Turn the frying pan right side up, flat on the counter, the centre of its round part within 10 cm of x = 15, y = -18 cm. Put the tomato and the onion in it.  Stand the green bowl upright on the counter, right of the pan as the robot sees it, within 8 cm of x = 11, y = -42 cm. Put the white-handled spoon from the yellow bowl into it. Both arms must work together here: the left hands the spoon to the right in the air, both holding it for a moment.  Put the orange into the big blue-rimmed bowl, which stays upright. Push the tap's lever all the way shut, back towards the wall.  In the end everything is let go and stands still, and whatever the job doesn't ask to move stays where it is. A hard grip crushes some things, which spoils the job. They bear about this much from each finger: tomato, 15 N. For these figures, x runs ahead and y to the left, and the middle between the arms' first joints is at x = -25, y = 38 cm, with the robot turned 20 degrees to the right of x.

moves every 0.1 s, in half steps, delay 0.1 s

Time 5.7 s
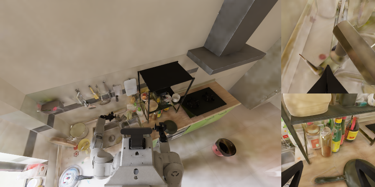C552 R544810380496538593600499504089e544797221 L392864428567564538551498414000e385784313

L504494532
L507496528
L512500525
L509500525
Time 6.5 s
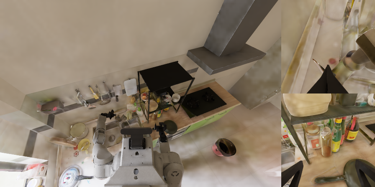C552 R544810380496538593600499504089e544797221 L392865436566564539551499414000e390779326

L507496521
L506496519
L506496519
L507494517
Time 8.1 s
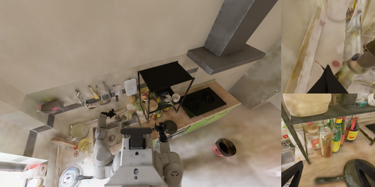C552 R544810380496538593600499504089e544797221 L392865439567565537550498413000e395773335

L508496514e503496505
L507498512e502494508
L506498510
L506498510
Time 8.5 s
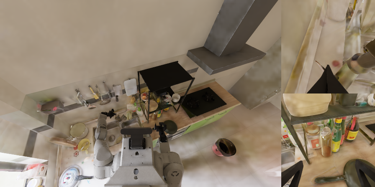C552 R544810380496538593600499504089e544797221 L392865439567565537550498413000e395773335

L506498510
R497512502494490494460 L500494504
R495524503491480489460 L493490499e484514475
R495534507486472483467 L482482492
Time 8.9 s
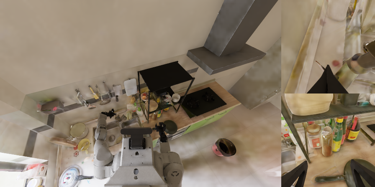C552 R544810380495538592600499506074e545797221 L392865439566565537550498414000e394774334

R499528507489478485487 L483488486
R496526509488476484500 L474490478
R498522505490482487500 L475498480
R491534508487472484500 L467492470497502502500
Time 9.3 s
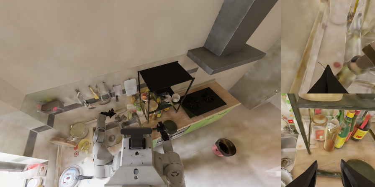C552 R543816381484547587597490523040e560797225 L391861440566563540551501414000e391777328

R494546510482462476500 L461484462
R493558513476452470500e633480579 L452476451496508509532
R500556516477450467500e638472595 L436480435494510517532
R500560516476448465500e636466607 L425480418491516528523
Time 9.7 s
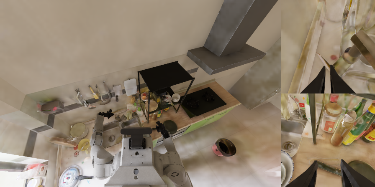C552 R539825382470560575586483548040e578795235 L385857433565566537549501413018e382779318

R500566516475444464500e632460621 L422478410489522534505
R504568519474442462500e623454633 L416472403487526539500
R507566521473442460500e608452644 L413466402488526541500
R516544521482460471500e573464606 L439476431492516527500
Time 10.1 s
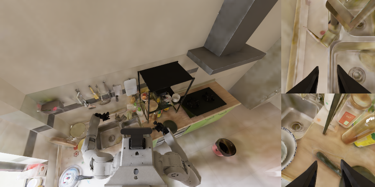C552 R535836383461574555564479574040e595790252 L372852417553581523534505406031e368777303

R515544523482460471500e560464611 L435478429492516527500
R516524521489476481500 L459488447493512520500
R509526520488472479500e526480579 L454480430489518525500
R506518515492480486500 L452486447491512521500
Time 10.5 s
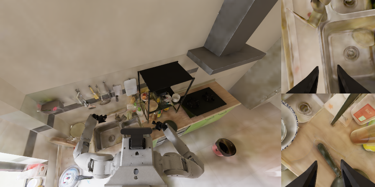C552 R536843384463585538544480587040e605785267 L363848406542589516523506403031e357771294

R496530514488472484500e510486570 L441476432491518528500
R503516517493480488500 L448482449494512522500
R497528515488472484500e501490571 L445474434491516525500
R505514520495482487500 L451482449493510520500
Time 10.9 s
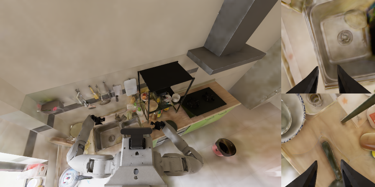C552 R534850384466591523525485596040e606783279 L354844394527596507511504401031e348764286

R502520520492478486500 L447478434491516525500
R502514515494482490500 L451482449494510522500
R497526515487474484500 L447476434491514525500
R503516517494482490500 L451480449494510522500
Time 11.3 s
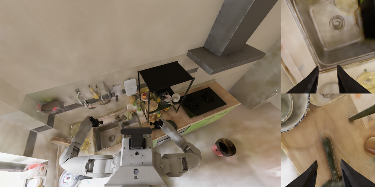C552 R535855385472595512509490599040e606782289 L346841384513599501502501400031e341755279

R495518516491480489500 L451482438494506522500
R497508515496488493500 L454488450496500518500
R492514511493484492500 L455490436494500517500
R496508509497490495500 L456486447495498516500
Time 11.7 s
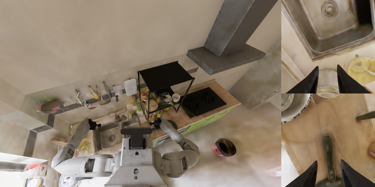C552 R535859387478598503496496600040e604781296 L338839374500600499499499400031e335745273

R498510508496492493500 L459492447498492513500
R498502508498494497500 L465492462502488508500
R496506505496492497500 L467496457501486506500
R496504505499494498500 L471498457499486507500
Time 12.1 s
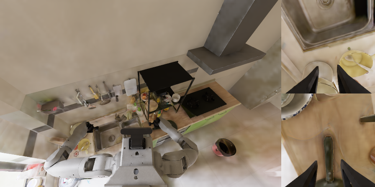C552 R534860388482598499490499600040e602781300 L331838365494600499506500400031e331734269

R497502504 L472500458501484506500
L478500469504482503500
L476500465502482503500
L477502467502482503500
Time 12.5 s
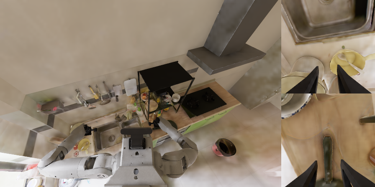C552 R534861388482598499489499599040e602781301 L327839358493600502520503402031e328724267

L478502464503480501500
L478500473504482503500
L474500466502482503500
L482500476502486503500
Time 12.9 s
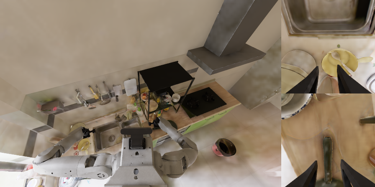C552 R534861388482598499489499599040e601781301 L324840353493600504533506406031e326714269

L476502461504476503500
L467504454510464501500e500430530
L459506436509456500500
L456504442512456500500
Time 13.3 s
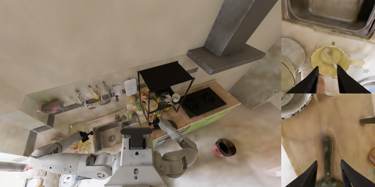C552 R534861388482598499489499599040e601781301 L320843345493599508553511416031e326703273

L462502448513454499500
L466502455515454498500
L467506457515456498500
L467508457515458498500
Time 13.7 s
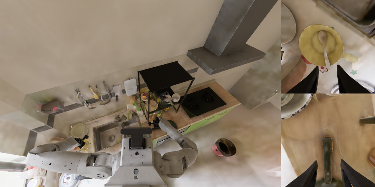C552 R534861388482598499489499599040e601781301 L310846328488598514581518444031e326695273

L467528473511472499500
L462546485506484499500
L472548499504492500500
L494544497
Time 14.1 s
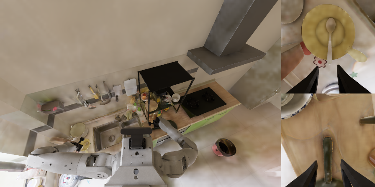C552 R534861388482598499489499599040e601781301 L301851323483597518590522462031e326699270

L505524502
L504506507
L499496507
L496494509
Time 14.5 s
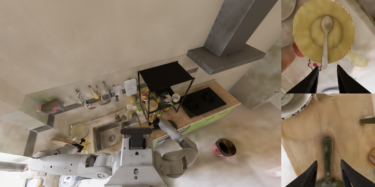C552 R534861388482598499489499599040e601781301 L302857321485597518591521464031e326705268

L499496507
hold
hold
hold
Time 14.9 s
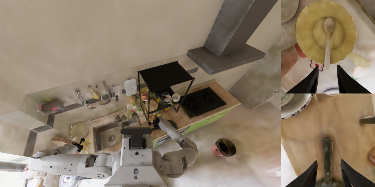C552 R534861388482598499489499599040e601781301 L302856323485597519591521463031e326705268

R495528496500500500508
R492558493500498500508
R488572491500498500505
R487570484
R491558489
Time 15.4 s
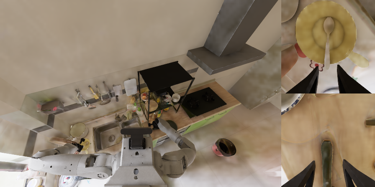C552 R533870388483598499487499599047e597784301 L302856323485597519590521463031e326705268

R497548495
R499542498
R500538500
R499530498
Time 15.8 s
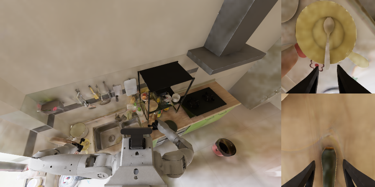C552 R532880387483598499487499599047e593787301 L302856323485597519590521463031e326705268

R498522497
R498516497
R499514498
R499510498
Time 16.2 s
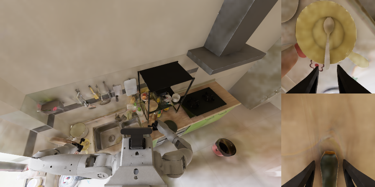C552 R532884387483598499487499599047e591788301 L302856323485597519590521463031e326705268

R499506498
hold
hold
hold
R499502498500498500460
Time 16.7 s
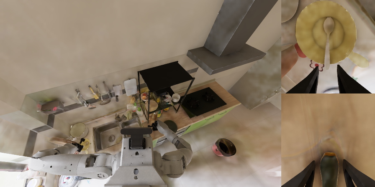C552 R532884387483598499487499599047e591788301 L302856323485597519590521463031e326705268

R499502498500498500460
R500500500500500500468
R499500498500500500473
R499500498500500500473
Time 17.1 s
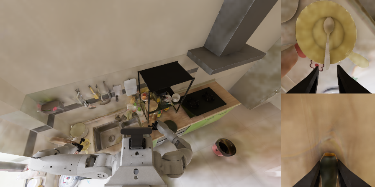C552 R532885387483598499487499599028e591788301 L302856323485597519590521463031e326705268

R500500500500500500473
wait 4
R502474499498500508490
R504446500497500515490
R504424500495500524490
R516416505496500525490
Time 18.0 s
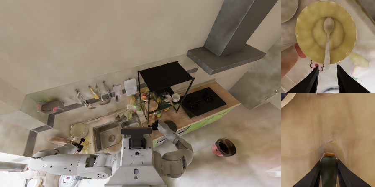C552 R531880386475597497486500599028e594787300 L302856323485597519590521463031e326705268

R523410508497502527490
R526408506497500527490
R536392507497500531490
R544378510496500539490
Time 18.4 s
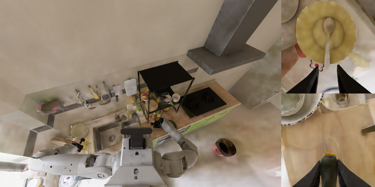C552 R533864387459591494487500599028e601783297 L302856323485597519590521463031e326705268

R557372516497504536490
R565378521497506527490
R571388529500508516490
R578390537500510509490
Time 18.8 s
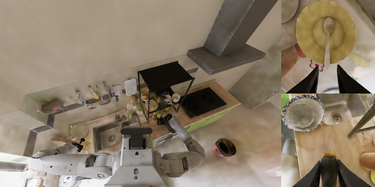C552 R542840389437577493489501599028e612775293 L302856323485597519590521463031e326705268

R583392543501514506490
R588392547502518503490e536460498
R594394548504524503490
R592398545504528503490
